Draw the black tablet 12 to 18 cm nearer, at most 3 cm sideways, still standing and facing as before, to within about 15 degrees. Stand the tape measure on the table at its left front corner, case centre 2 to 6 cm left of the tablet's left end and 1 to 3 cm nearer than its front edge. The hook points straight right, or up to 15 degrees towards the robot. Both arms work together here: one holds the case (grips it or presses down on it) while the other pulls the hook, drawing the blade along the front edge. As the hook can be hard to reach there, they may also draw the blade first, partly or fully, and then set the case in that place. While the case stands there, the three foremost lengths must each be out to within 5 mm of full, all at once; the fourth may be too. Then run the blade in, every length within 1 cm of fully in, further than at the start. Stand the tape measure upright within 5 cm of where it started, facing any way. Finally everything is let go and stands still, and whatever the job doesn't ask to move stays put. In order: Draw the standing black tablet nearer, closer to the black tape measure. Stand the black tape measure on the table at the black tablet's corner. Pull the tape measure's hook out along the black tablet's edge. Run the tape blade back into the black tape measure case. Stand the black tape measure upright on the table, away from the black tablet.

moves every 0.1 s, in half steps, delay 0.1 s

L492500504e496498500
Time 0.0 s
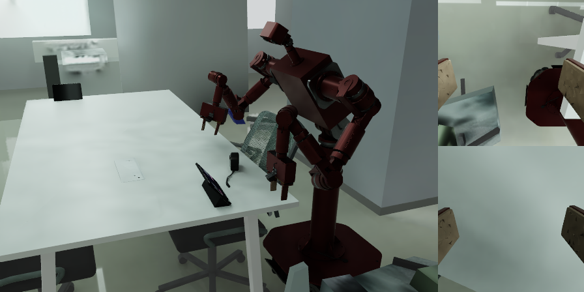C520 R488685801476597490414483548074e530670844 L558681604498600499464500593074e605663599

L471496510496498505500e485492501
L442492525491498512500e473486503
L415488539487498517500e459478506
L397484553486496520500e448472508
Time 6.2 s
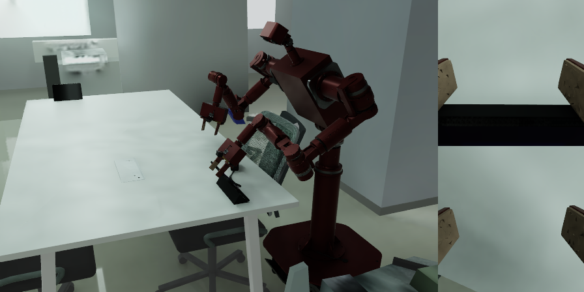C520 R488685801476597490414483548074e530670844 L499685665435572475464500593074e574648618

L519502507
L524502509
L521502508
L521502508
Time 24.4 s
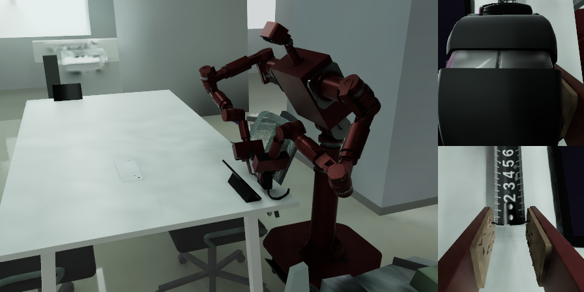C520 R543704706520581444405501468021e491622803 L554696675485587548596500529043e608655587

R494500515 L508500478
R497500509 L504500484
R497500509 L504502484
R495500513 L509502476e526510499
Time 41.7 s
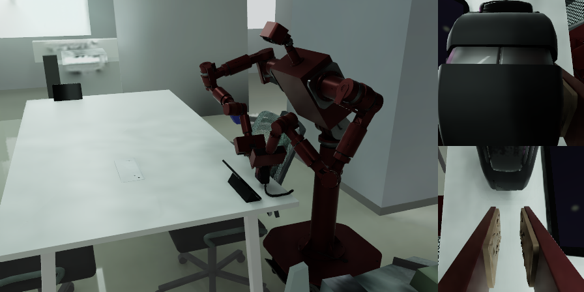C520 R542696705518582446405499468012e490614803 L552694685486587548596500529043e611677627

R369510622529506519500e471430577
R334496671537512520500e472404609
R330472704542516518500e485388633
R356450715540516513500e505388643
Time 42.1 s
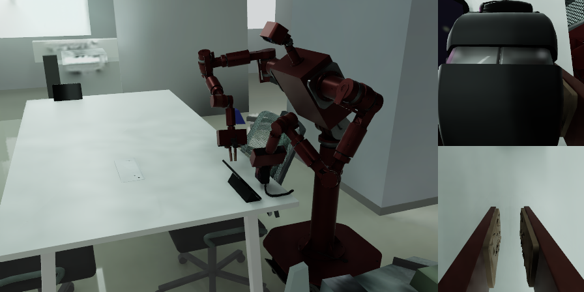C520 R510696739502595470404494473012e487598822 L552694685486587548596500529043e611677627

R396434705533518504500e524398641
R437430675525518496500e538418627
R472442628517514494500e538444598
R490466573508508495500e527470559
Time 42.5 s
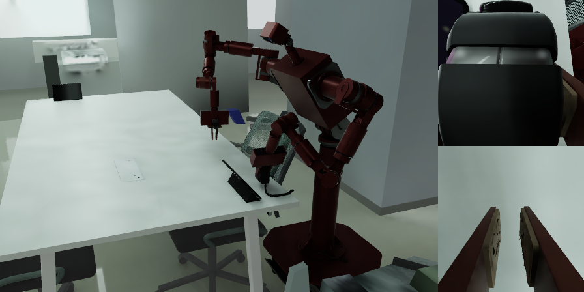C520 R495682778500599490401499484012e491581846 L552694685486587548596500529043e611677627

R497488525e511488523
R499496504
hold
hold
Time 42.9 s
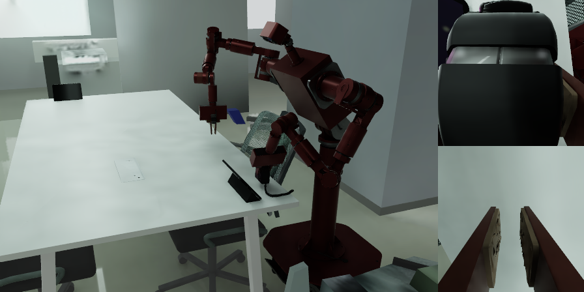C520 R494681781501600491401500485012e494578852 L552694685486587548596500529043e610676627

hold
L493496514e489496502
L477492549504504500490e464488506
L461490594508510501490e434476510
L451488627508512501490e411460516
L448492641507510498490e396446521
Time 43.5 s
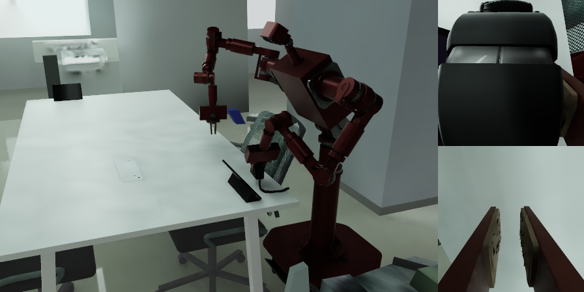C520 R494681781501600491401500485012e494578852 L544692703488584553597498524043e599671629

L450502639503508497490e392432526
L451514627497504497490e395422531
L446524604494498500490e405418533
L442528575492492504490e422420531
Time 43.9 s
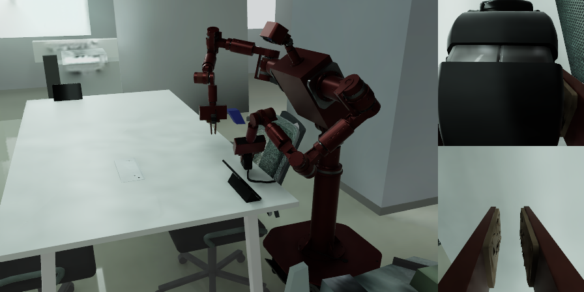C520 R494681781501600491401500485012e494578852 L533696731491585553597496522043e578657635

L441526549492490504490e440428529
L447520527494490504490e457444524
L465510513497494503490e475466514
L488504504e491486507
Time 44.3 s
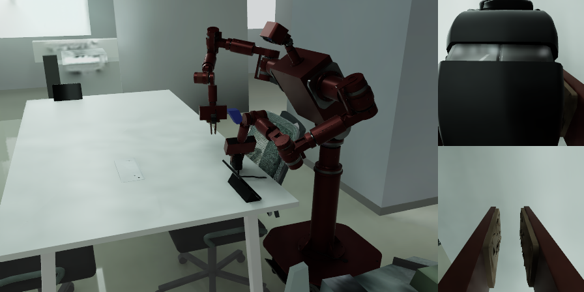C520 R494681781501600491401500485012e494578852 L523701738486587548596499529043e567645640

hold
hold
hold
hold
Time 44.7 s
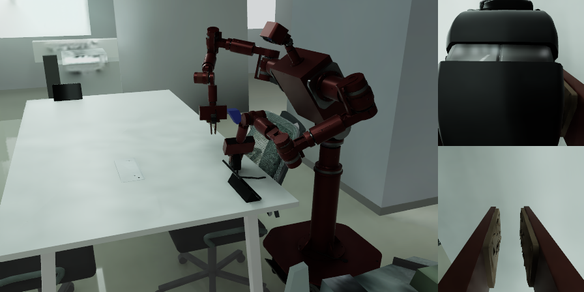C520 R494681781501600491401500485012e494578852 L522701738486587548596500529043e566644641

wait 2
L500502500
L500506500
L500506500
L500504500e493488495
L500504500e491486495
L498506499
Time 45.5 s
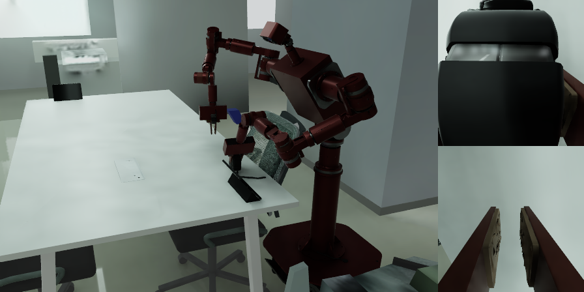C520 R494681781501600491401500485012e494578852 L523701739486587548596500528043e566643641

hold
hold
L500504500
hold
Le491486495
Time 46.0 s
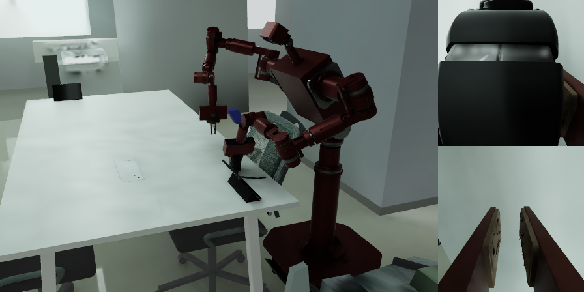C520 R494681781501600491401500485012e494578852 L523702739486587548596500529043e565642640

L500502500e491484495
L499502497
L500502500
L500502500
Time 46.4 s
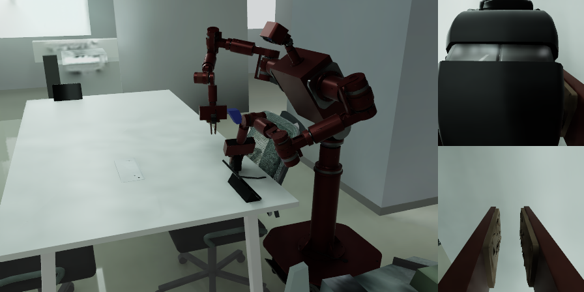C520 R494681781501600491401500485012e494578852 L523702739486587548596499528043e565641640

L500504500
L500504500
hold
L500504500e493488497
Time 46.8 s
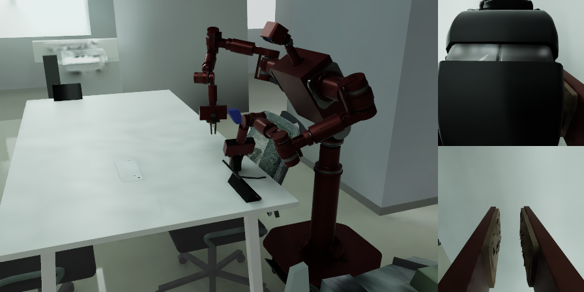C520 R494681781501600491401500485012e494578852 L523703739486587548596500528043e564640640

L500504500e493486497
hold
L500504500
L500504500
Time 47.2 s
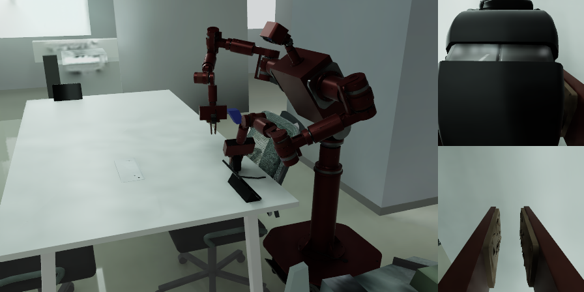C520 R494681781501600491401500485012e494578852 L523703740486586549596500528043e564639640

hold
L500504500
L500504500
L500500500
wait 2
L500500500
L501498498
hold
L499500497500500500521
L498500499500500500521
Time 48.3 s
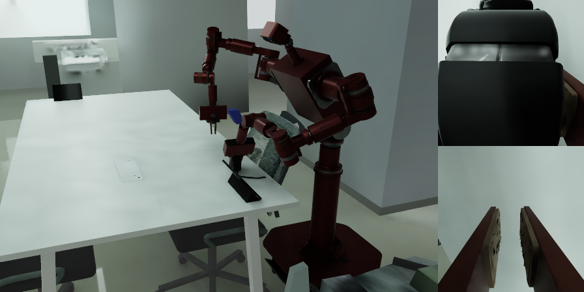C520 R494681781501600491401500485012e494578852 L523703740486586549596500528050e564639640

L500498500500500500512
hold
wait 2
L501460498
L501420496
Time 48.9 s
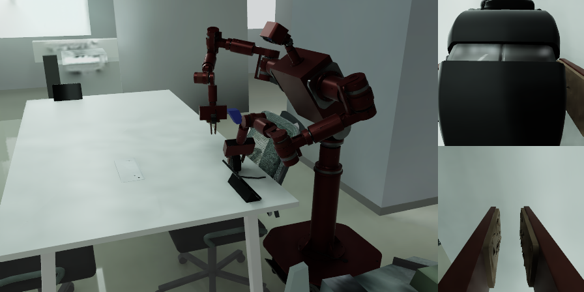C520 R494681781501600491401500485012e494578852 L523700739486586548596499528064e563637639

L502402488
L506398479
L501444485
L499488497
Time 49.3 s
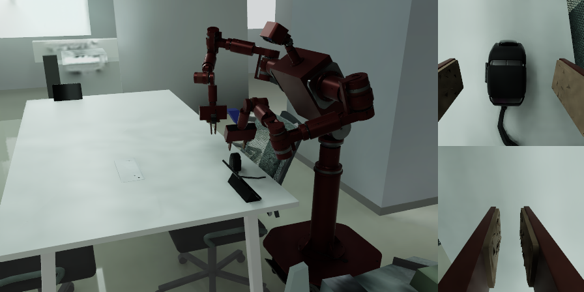C520 R494681781501600491401500485012e494578852 L524681737486586549596500527064e559630636

hold
hold
hold
hold
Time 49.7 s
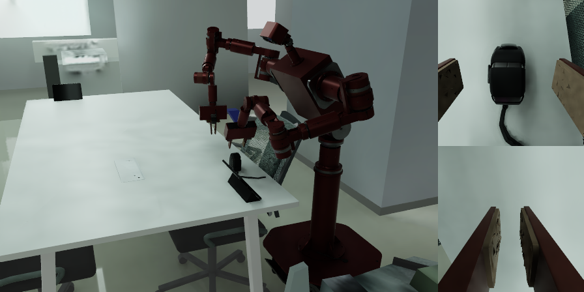C520 R494681781501600491401500485012e494578852 L524681737486586549596500528064e559629635

hold
hold
hold
hold
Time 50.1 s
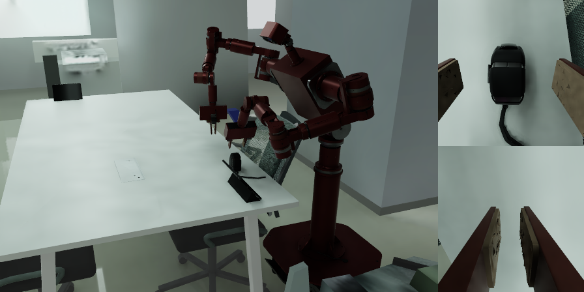C520 R494681781501600491401500485012e494578852 L524681737486586549596500528064e559629635

hold
hold
hold
hold
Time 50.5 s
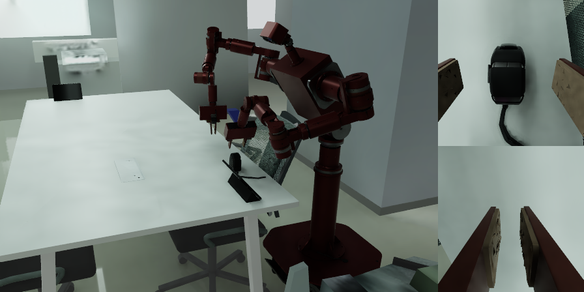C520 R494681781501600491401500485012e494578852 L524681737486586549596500528064e559629635

done
